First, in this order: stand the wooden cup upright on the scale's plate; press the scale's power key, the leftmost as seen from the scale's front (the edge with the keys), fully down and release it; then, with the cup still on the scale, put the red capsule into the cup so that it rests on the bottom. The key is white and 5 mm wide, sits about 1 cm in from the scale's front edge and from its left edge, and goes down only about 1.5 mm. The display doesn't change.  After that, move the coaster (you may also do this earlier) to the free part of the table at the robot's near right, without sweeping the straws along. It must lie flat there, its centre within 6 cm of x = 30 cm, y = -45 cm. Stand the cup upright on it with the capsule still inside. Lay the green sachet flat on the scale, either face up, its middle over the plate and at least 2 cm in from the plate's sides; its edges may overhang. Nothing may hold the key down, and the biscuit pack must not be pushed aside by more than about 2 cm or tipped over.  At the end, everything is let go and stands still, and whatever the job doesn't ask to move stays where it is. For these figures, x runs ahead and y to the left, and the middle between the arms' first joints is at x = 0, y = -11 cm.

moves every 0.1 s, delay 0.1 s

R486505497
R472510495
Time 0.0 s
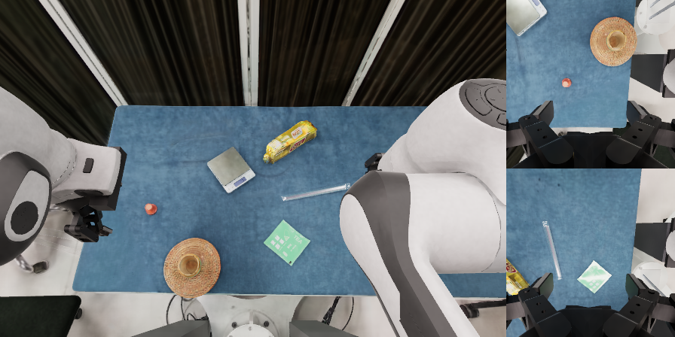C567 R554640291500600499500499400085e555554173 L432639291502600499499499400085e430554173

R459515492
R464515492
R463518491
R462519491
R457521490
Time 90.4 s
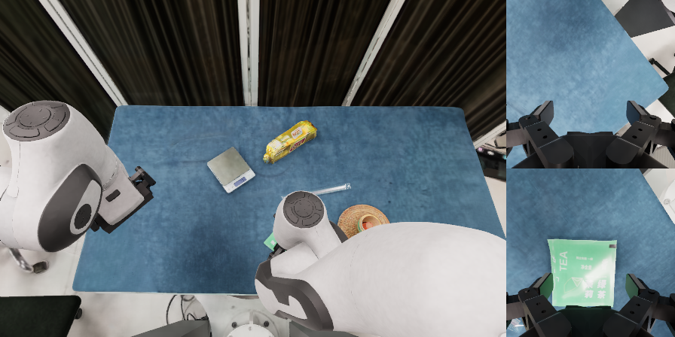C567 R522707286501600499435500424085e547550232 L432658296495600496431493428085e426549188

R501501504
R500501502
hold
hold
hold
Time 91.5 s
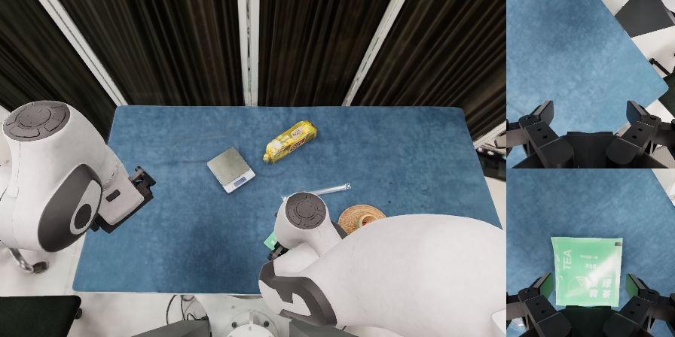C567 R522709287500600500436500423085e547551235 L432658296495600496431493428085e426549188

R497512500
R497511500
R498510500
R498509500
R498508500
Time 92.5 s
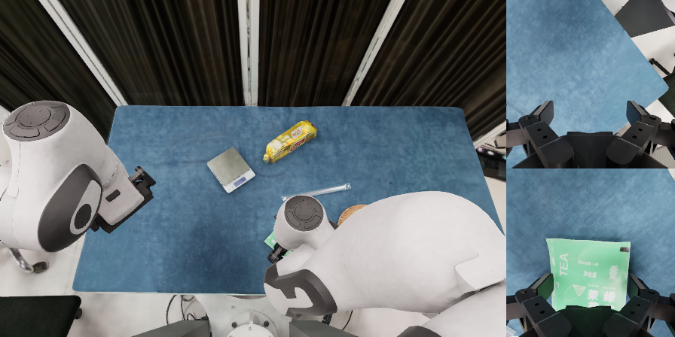C567 R522714287500600500436500424085e545554241 L432658296495600496431493428085e426549188

R497502499
R498502499
R498502499
R499502499
hold
hold
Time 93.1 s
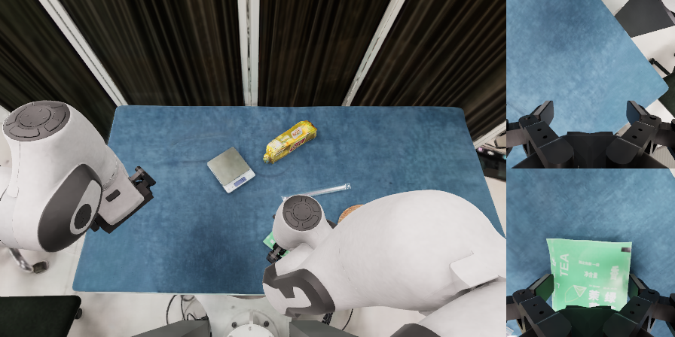C567 R521714287500600500436500423085e544554242 L432658296495600496431493428085e426549188

hold
R500502499502500498500
R500503499504500496500
R501504499506500495500
R502505500507501494500
R502506500508501494500
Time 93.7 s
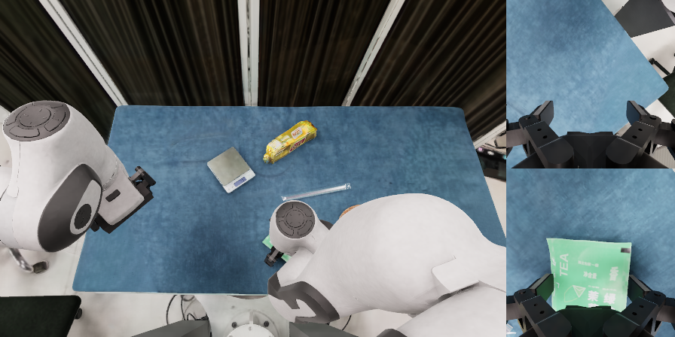C567 R521715287505600507437509423085e538555240 L432658296495600496431493428085e426549188

R503506500508502494500
R503506501507502493500
R504507501507501493500
R504506501505501495500
R504505501503501497500
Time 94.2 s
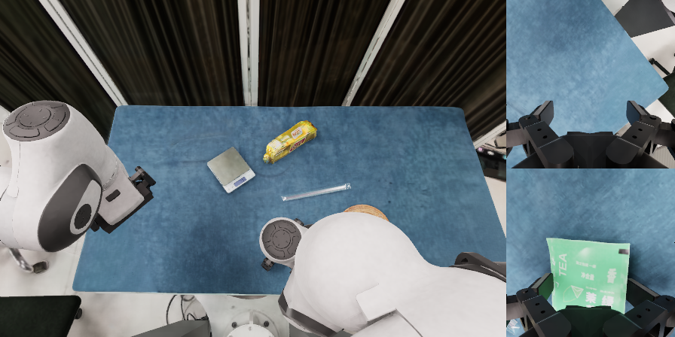C567 R521716287512598516437520425085e528556237 L432658296495600496431493428085e426549188

R504503501501501498487
R503500500500501499487
R502497498500500499477
R501494496500500500486
R501491496499501500474
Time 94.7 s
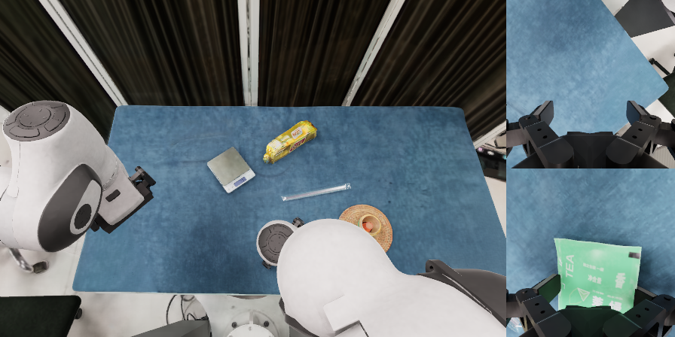C567 R521716288513598517438522425061e524557235 L432658296495600496431493428085e426549188

R501488494499501500484
R501482493498501500474e526484482
R500476493498501500481e535480477
R498472489497501501476
R496472485496500502484
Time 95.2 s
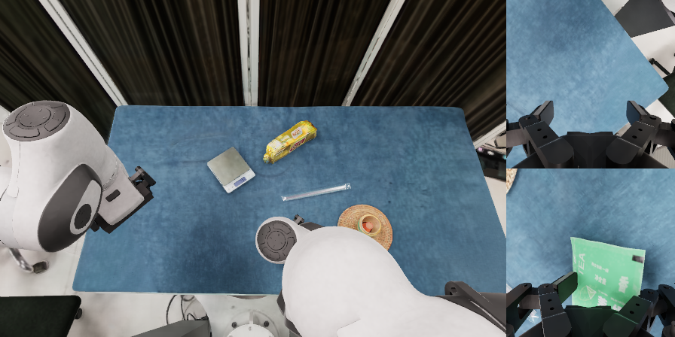C567 R522710291516597520438525426032e529554231 L432658296495600496431493428085e426549188

R497474482495500503468
R497477481495501504478
R495482481495502505486
R494486483495502505490
R493474486495502505490
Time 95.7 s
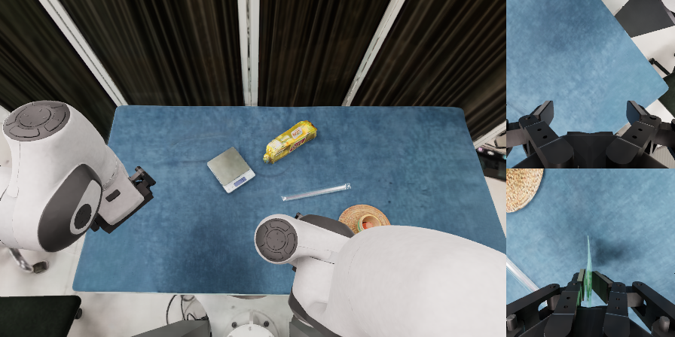C567 R523703290516597520439526425010e548549228 L432658296495600496431493428085e426549188

R494461488496501504490
R494464491497501505490e602508484
R492470493498501507490e578509484
R495481493498500506490
R499490490498499503490
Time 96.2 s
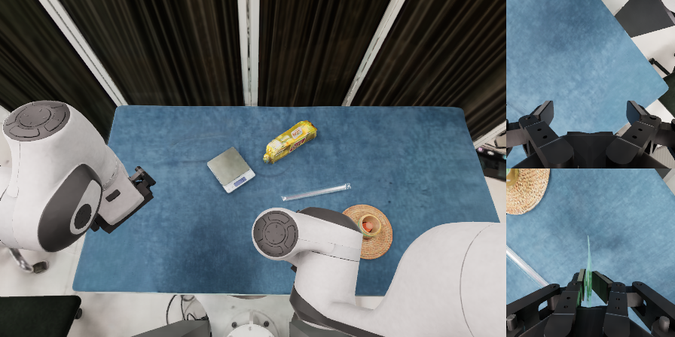C567 R521694290515597518436523427010e570550226 L432658296495600496431493428085e426549188

R500495488497498501490
R501497488497498501490
R501497490498498501490
R500497493
R499497496
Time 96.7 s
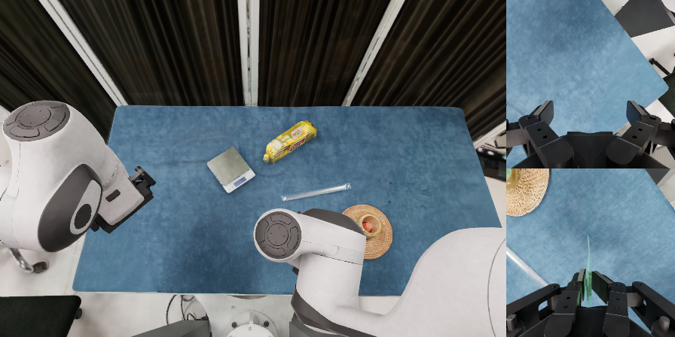C567 R522693287514598517438522425010e576550225 L432658296495600496431493428085e426549188

R499498499
hold
hold
hold
hold
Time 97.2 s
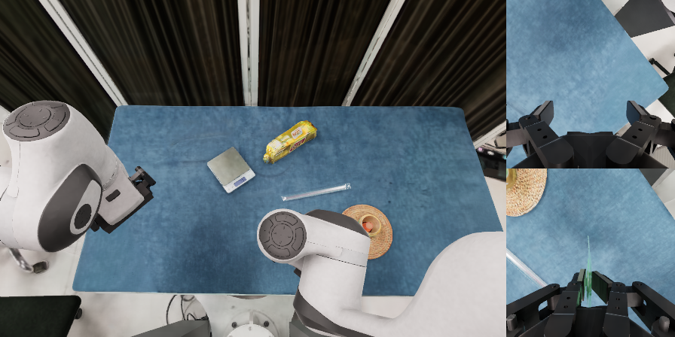C567 R522693287513598516437521425010e578551224 L432658296495600496431493428085e426549188

hold
hold
hold
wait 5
R498500501
R498500501
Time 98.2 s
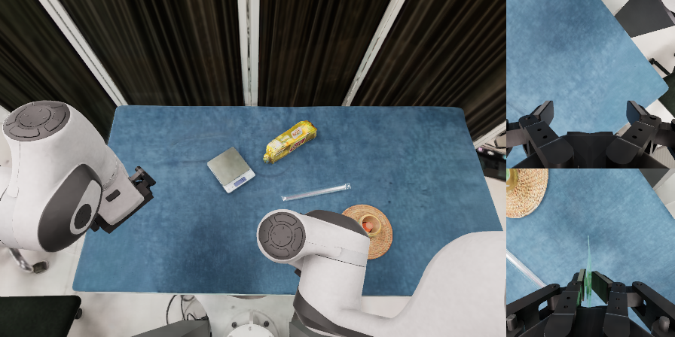C567 R522693287514598516438522425010e577551225 L432658296495600496431493428085e426549188

R497499501
R489499513496499504490
R480499525492498507490
R474500537488497509490
R481500533492497506490e466498521
R481500536492497505490e464499521
R480500536491496506490
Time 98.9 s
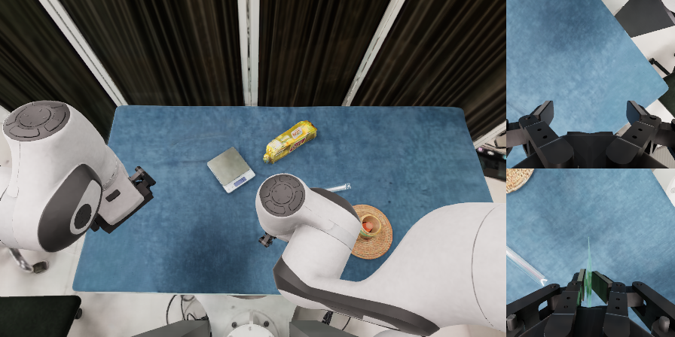C567 R513693296504600503438505422010e571552233 L432658296495600496431493428085e426549188

R476501539489496507490
R482500530492496506490
R481501528489496506490
R478503525486496509490
R473505528482496511490
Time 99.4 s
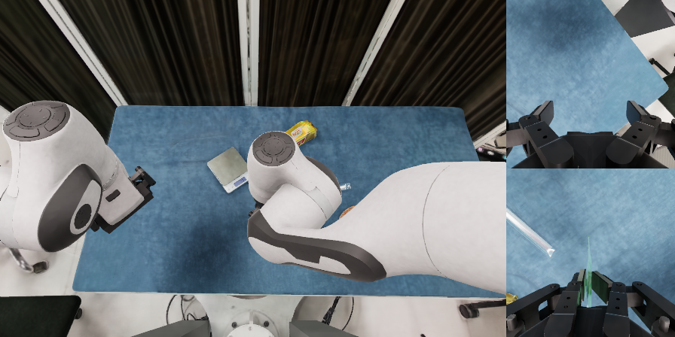C567 R507691309500600498441498419010e567555242 L432658296495600496431493428085e426549188

R477507519484497511490
R475509521482497512490
R473511522481496512490
R469510528480496513490
R474509521484497511490
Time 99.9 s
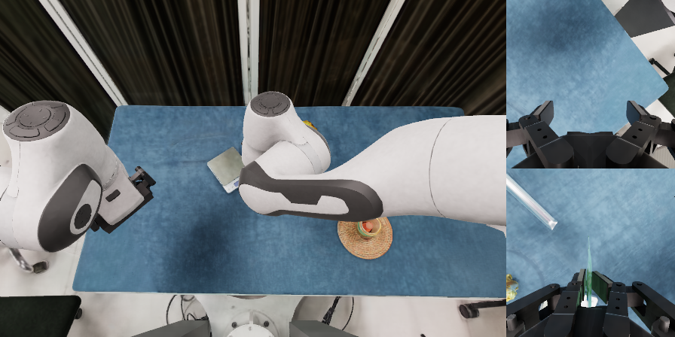C567 R498690321490598482445479419010e573566258 L432658296495600496431493428085e426549188

R473510523483497512490
R473510525483496512490
R470510530481495512490
R475510523484496510490
R474513525486497510490
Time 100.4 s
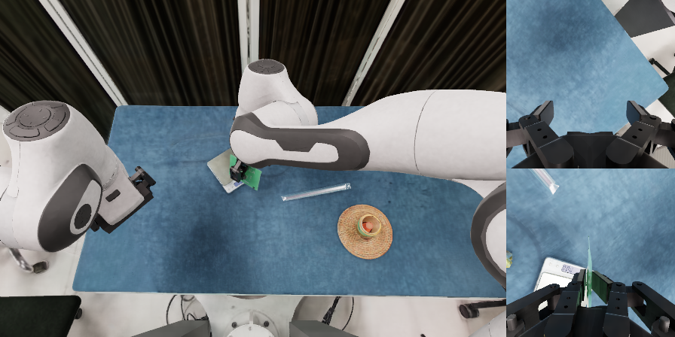C567 R490690331482594469451465421010e575578270 L432658296495600496431493428085e426549188

R473515527487497509490e495561540
R472515530487497508490e490565539
R474524530489498507490
R478533527492498505490
R486538517493498504490
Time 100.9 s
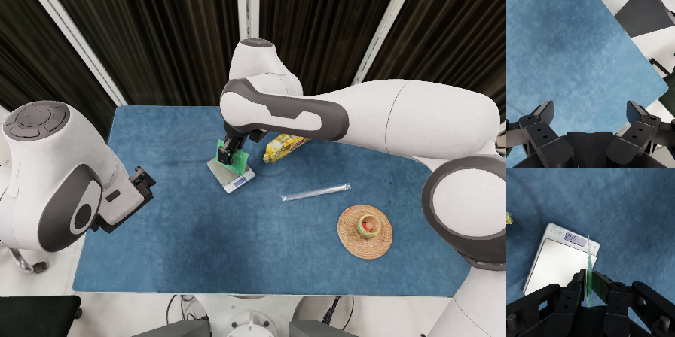C567 R481692342476589461454455423010e571593280 L432658296495600496431493428085e426549188

R493539508494498502490e498550519
R498532502495498502490e504543514
R501526500496499502490
R501517498496501502490
R501511496496501501490
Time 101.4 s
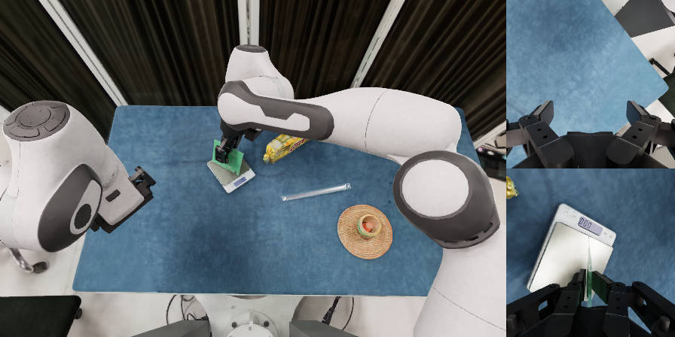C567 R479701345476588460457453423010e569603285 L432658296495600496431493428085e426549188

R501507495496501501514
R502506495496501501506
R502506494496501501516e512522504
R503507494496500501507e513524504
R501506495496501501521
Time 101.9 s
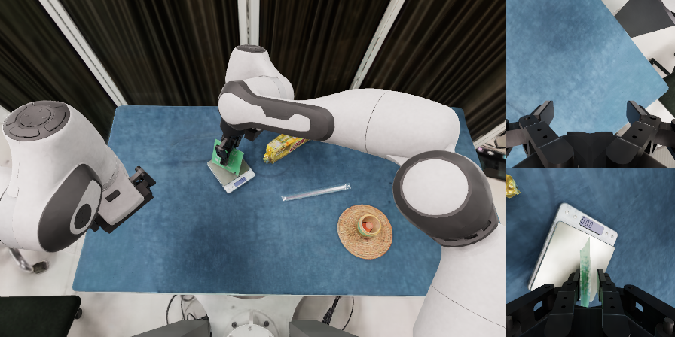C567 R479701345477588459457453423027e569605286 L432658296495600496431493428085e426549188

R501506496496501502514
R500505496497501501528
R500504496497501501518
R500503495497500501532e510518502
R501502495497500501525e511519502
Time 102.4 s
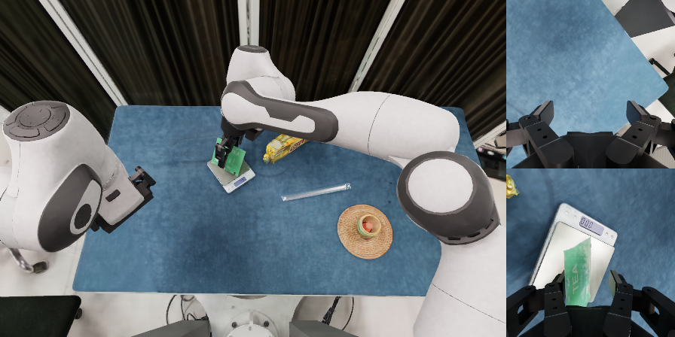C567 R479700345477588459456452424061e571609286 L432658296495600496431493428085e426549188

R501503496497501501529
R502504498497501502520
R504503503498501501511
R506501506
R506489509e503510501
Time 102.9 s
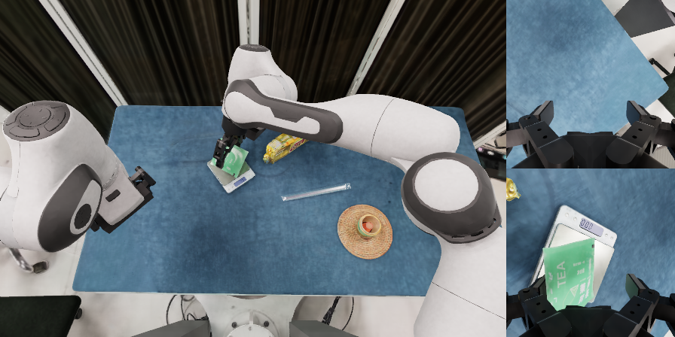C567 R480700346475587458456451425085e573611287 L432658296495600496431493428085e426549188

R507479509e503507501
R505458508
R504442506
R503454502
R502472499
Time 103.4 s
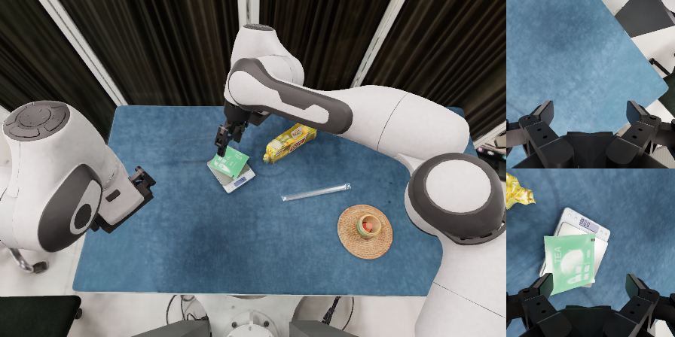C567 R482684351474587458456451425085e574610286 L432658296495600496431493428085e426549188

R502490495
R501500492
R501502492
R500502492
R500502493
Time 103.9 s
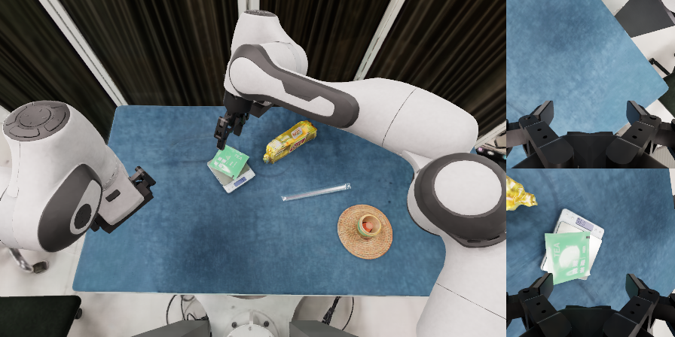C567 R482683350474587458456451425085e574609286 L432658296495600496431493428085e426549188

R500502495
R501501497
hold
hold
hold
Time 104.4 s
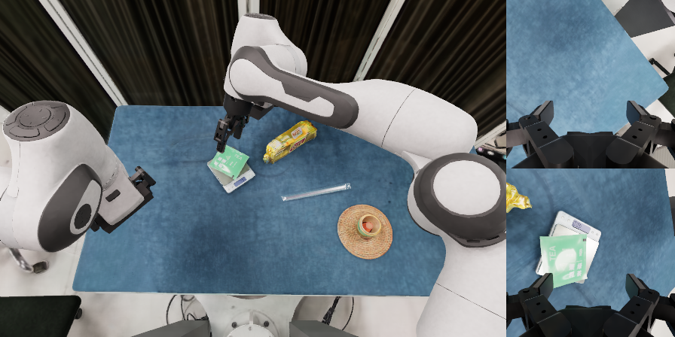C567 R482683349475586456456449426085e574609286 L432658296495600496431493428085e426549188

hold
hold
hold
hold
R499502500
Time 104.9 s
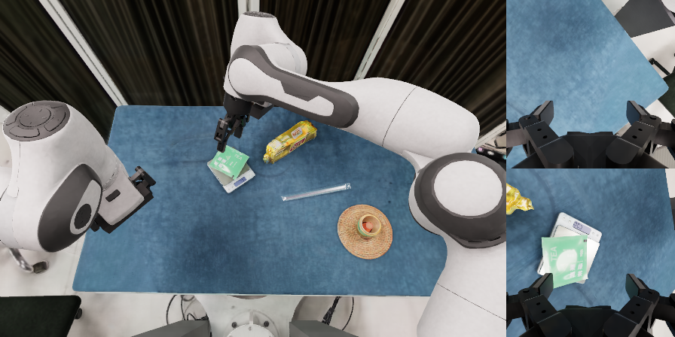C567 R482683349476587457456450425085e574608286 L432658296495600496431493428085e426549188

hold
hold
R498500501
R498500501
R498500501
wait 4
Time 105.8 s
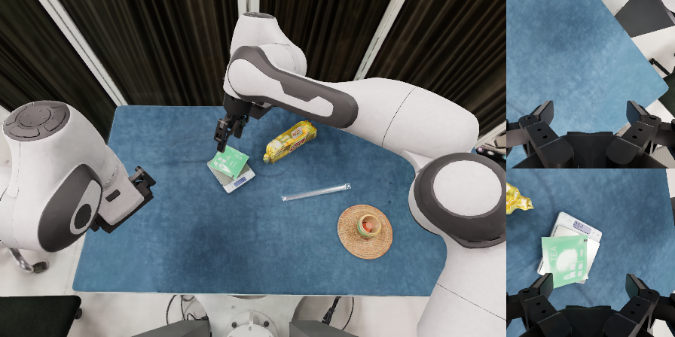C567 R482683349476587457456451425085e574608286 L432658296495600496431493428085e426549188

hold
hold
hold
hold
hold
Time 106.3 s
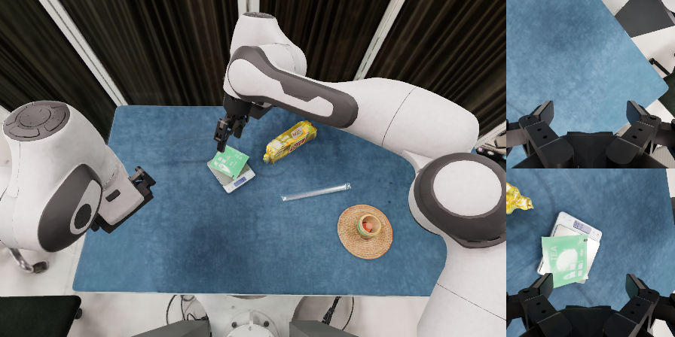C567 R482683349476587457456451425085e574608286 L432658296495600496431493428085e426549188

hold
hold
hold
hold
hold
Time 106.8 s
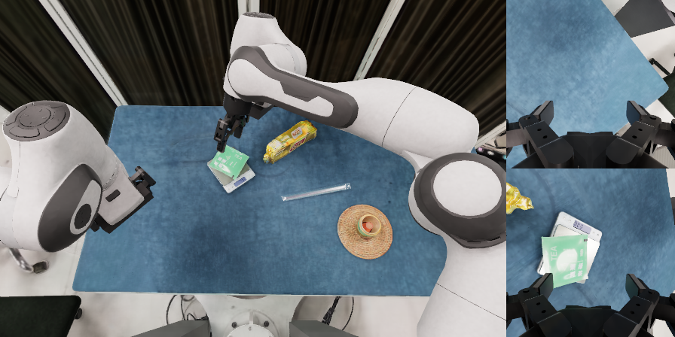C567 R482683349476587457456451425085e574608286 L432658296495600496431493428085e426549188

done
